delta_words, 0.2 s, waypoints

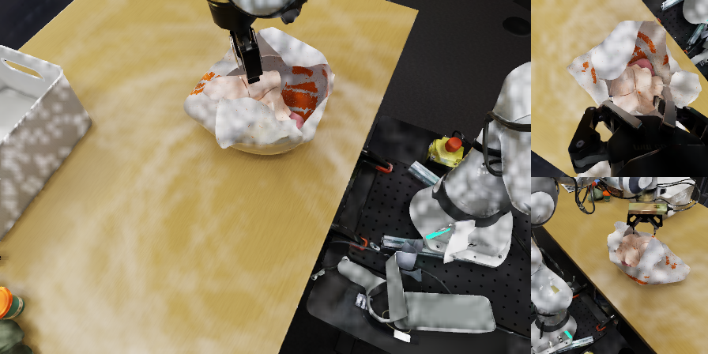R -30 472 477, 10 99 9, 31 6 -95, 88. Camera 658, 1 89 45, 100 -1 0

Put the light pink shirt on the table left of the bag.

R away 5 tipaway 1
